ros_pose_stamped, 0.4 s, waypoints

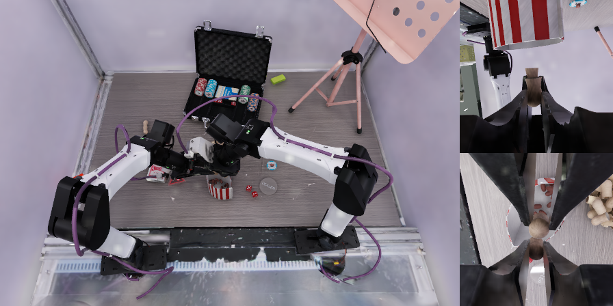R 213 6 153, 6 46 -89, 99 -14 0, 16. L 223 46 153, -10 -74 -66, 97 -22 9, 17. Camera -154 18 955, 47 -4 -88, -10 -99 0
right_pose: {position: {x: 0.2126, y: 0.0059, z: 0.1530}, orientation: {x: -0.733, y: -0.637, z: -0.180, w: 0.158}}
right_gripper: {position: 0.0160}
left_pose: {position: {x: 0.2230, y: 0.0463, z: 0.1532}, orientation: {x: 0.722, y: 0.556, z: -0.295, w: 0.288}}
left_gripper: {position: 0.0174}

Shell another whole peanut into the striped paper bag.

right_pose: {position: {x: 0.2515, y: -0.0316, z: 0.1801}, orientation: {x: -0.738, y: -0.544, z: -0.320, w: 0.240}}
right_gripper: {position: 0.0126}
left_pose: {position: {x: 0.2205, y: 0.0456, z: 0.1540}, orientation: {x: 0.877, y: 0.208, z: -0.160, w: 0.403}}
left_gripper: {position: 0.0146}
